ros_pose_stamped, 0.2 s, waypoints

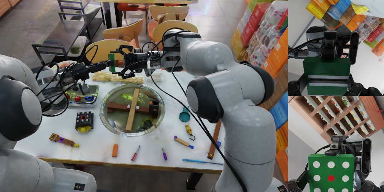R 516 199 389, -34 93 15, -62 -10 -78, 89. L 519 195 391, 49 -87 4, 71 37 -60, 78. Camera -120 -2 952, 63 5 -78, 8 -100 0
right_pose: {position: {x: 0.5158, y: 0.1991, z: 0.3889}, orientation: {x: -0.643, y: 0.100, z: 0.369, w: 0.664}}
right_gripper: {position: 0.0891}
left_pose: {position: {x: 0.5192, y: 0.1948, z: 0.3908}, orientation: {x: 0.144, y: 0.676, z: -0.543, w: 0.476}}
left_gripper: {position: 0.0785}

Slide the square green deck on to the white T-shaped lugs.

right_pose: {position: {x: 0.5169, y: 0.1974, z: 0.3888}, orientation: {x: -0.641, y: 0.101, z: 0.368, w: 0.665}}
right_gripper: {position: 0.0386}
left_pose: {position: {x: 0.5192, y: 0.1954, z: 0.3913}, orientation: {x: 0.145, y: 0.676, z: -0.542, w: 0.478}}
left_gripper: {position: 0.0386}
